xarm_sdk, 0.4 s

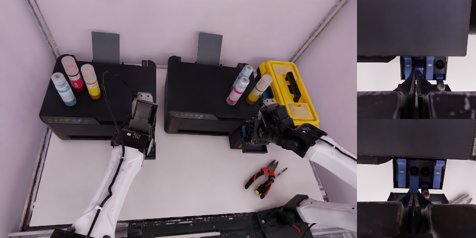R 293 -235 139, 58 -10 -81, -15 -99 2, 0. L 353 182 155, 65 -7 -76, -13 -99 -2, 0. Camera 36 211 821, 46 -22 -86, -20 -97 15
right.set_servo_cartesian([293.2, -234.8, 138.6, 178.7, -36.0, -7.7])
right.set_gripper_position(0)
left.set_servo_cartesian([352.9, 182.4, 154.7, -178.8, -40.5, -8.3])
left.set_gripper_position(0)

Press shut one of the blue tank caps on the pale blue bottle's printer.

right.set_servo_cartesian([315.2, -237.6, 154.5, 180.2, -41.4, -9.8])
left.set_servo_cartesian([357.8, 177.2, 159.9, -179.7, -41.0, -8.4])
